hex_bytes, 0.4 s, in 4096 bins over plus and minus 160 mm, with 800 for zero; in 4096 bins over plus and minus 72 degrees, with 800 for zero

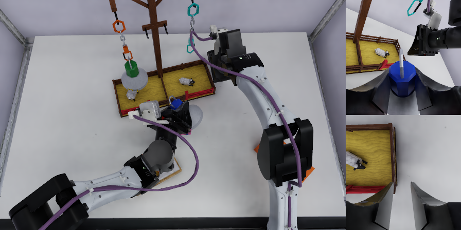R 143 814 474, -14 82 55, 97 -1 25, 30. L 5 713 315, 14 -1 99, 83 -55 -12, 36. Camera 899, -2 93 37, 100 2 0

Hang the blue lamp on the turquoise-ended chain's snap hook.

8227478FA7FF804801A6D800800800800800800FFF
